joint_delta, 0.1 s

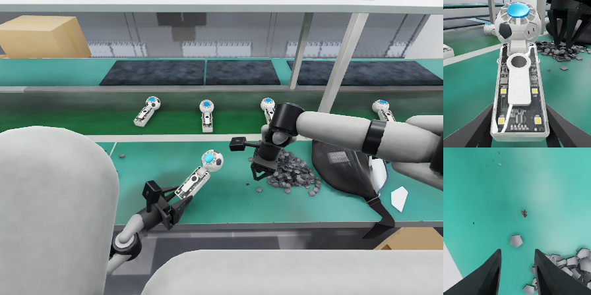R joints -47 29 -64 -95 11 63 -46, 477 -56 73, -4 18 -98, 96 -28 -9, 31. L joints -16 61 -70 -85 40 -55 -8, 408 166 68, 69 -72 -9, -72 -70 1, 45. Torso joints 601. Base. Camera 61 60 615, 70 0 -72, 0 -100 1

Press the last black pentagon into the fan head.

R535470511499510610579502 L507510493491511497507455 B500500500
